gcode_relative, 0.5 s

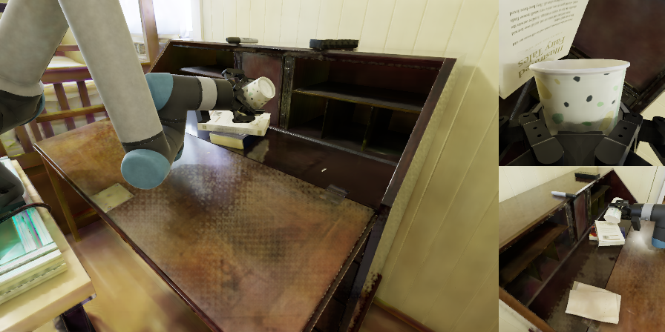R 602 -200 131, 98 -13 -17, 21 53 82, 74. Camera 70 -665 294, 65 59 -47, 68 -73 2

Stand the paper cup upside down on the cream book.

G91 G1 X3.3 Y24.8 Z-0.7 A-19.8 B3.5 C3.1 S74.6
